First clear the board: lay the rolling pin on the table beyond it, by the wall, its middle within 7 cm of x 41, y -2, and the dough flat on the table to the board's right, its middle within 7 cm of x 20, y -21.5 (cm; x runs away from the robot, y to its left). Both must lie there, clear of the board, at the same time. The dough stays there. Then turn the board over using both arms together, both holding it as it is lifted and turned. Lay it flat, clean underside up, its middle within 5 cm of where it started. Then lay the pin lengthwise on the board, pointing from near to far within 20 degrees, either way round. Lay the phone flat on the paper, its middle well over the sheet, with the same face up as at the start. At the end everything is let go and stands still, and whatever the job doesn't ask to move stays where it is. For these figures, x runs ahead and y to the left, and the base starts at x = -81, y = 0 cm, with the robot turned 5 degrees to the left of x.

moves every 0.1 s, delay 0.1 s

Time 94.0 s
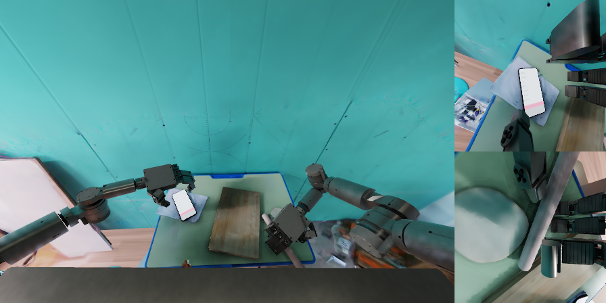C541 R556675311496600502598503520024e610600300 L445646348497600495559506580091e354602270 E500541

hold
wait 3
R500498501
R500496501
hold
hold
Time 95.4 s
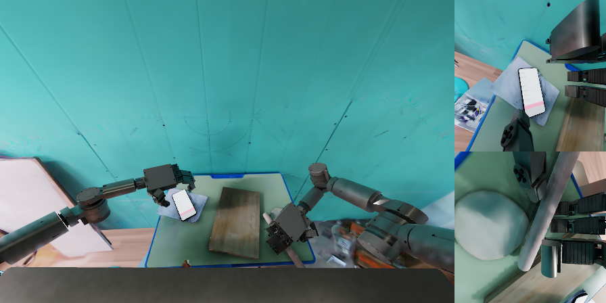C541 R557673312497600503598502519024e614602298 L445646348497600495559506580091e354602270 E500541

R498492501
R498492502500501500490
R490493506500506500490
R483495510500510500490
R481498511500511500490
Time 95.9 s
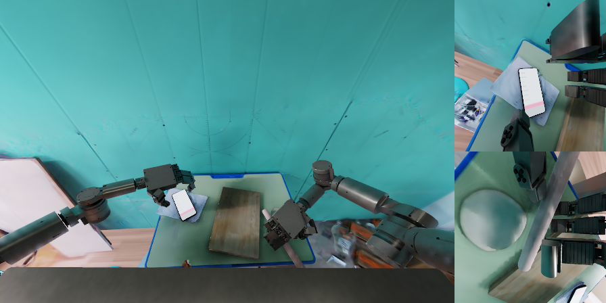C541 R554669314498600503599502513024e619603296 L445646348497600495559506580091e354602270 E500541

R481499511500511500490
R481499511500510500490
R480499512500510500490
R480499511501510500490
R480500511501510500490
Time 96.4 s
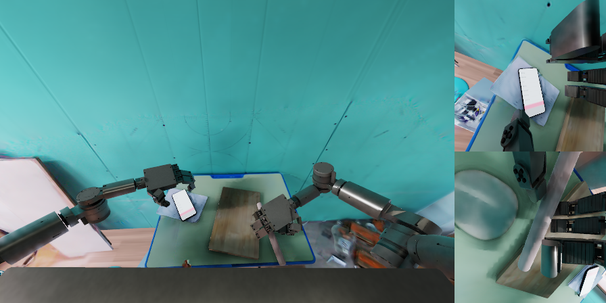C541 R543668320499600503600502493024e621607292 L445646348497600495559506580091e354602270 E500541

R480500512500509501490
R480500512500509501490
R480500511500508500490
R480501511500507500490
R480501512500506500490
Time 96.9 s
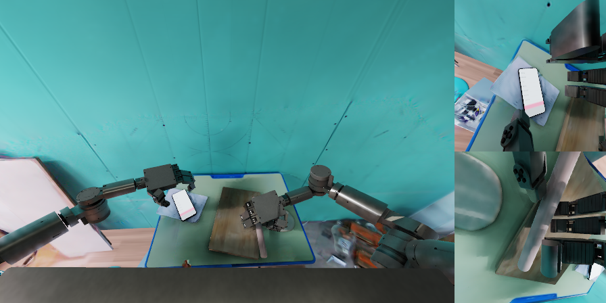C541 R533667326499600503597502476024e620610290 L445646348497600495559506580091e354602270 E500541

R480501511500506500490
R479500511500506500490
R480501512500506500490
R480501511500506500490
R480501511500506500490
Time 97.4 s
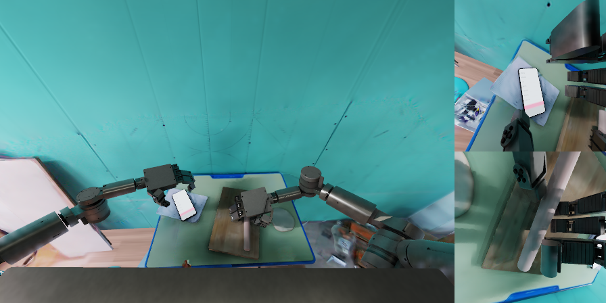C541 R521668332499600503594502465024e613611291 L445646348497600495559506580091e354602270 E500541

R484503509501504500490
R489506506501503500490
R495506503
R499506500
R500504500
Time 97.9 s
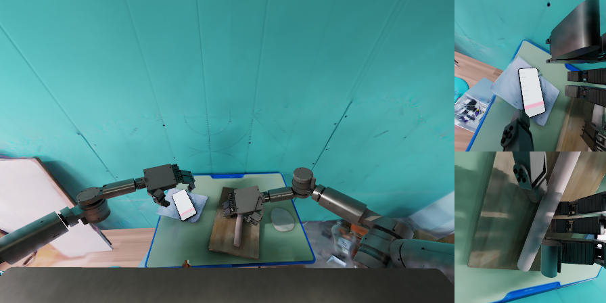C541 R515670335499600504591502460024e608611291 L445646348497600495559506580091e354602270 E500541

hold
hold
hold
R500502500
R500503500
R499503500
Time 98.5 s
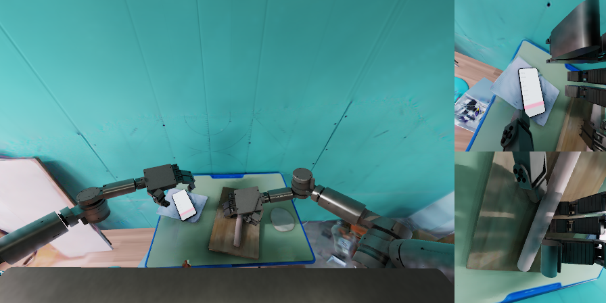C541 R515670335499600504591502460024e608612291 L445646348497600495559506580091e354602270 E500541

R500503500
hold
hold
R500501500500500500514
R500500500500500500506
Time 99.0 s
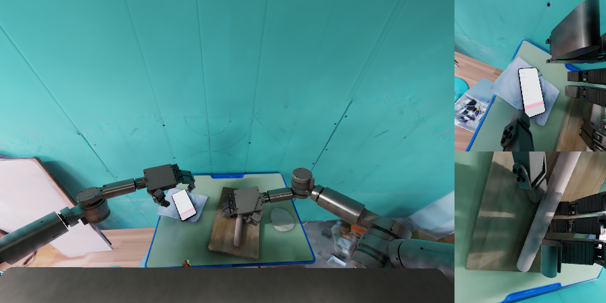C541 R515671336499600504591503460024e607611291 L445646348497600495559506580091e354602270 E500541

R500498500500500500524
R500496500500500500523
R499497500500500500508
hold
hold
